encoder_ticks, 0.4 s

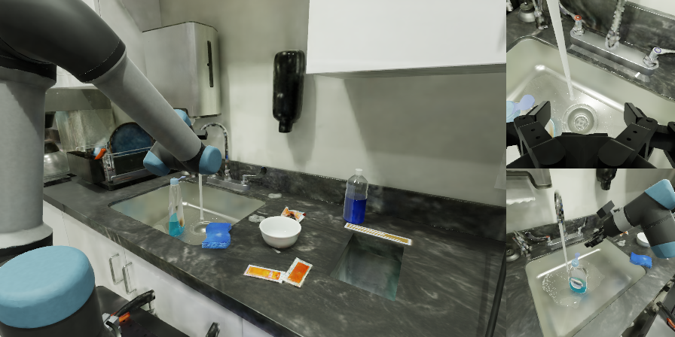R joints -174 -77 121 -174 -77 -16, 583 251 128, 60 29 -75, 45 -89 1, 85. Camera -90 -431 413, 80 53 -28, 55 -84 -1
67,1168,3429,71,1172,1862,85

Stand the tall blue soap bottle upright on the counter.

152,1057,3640,-124,1174,1914,85
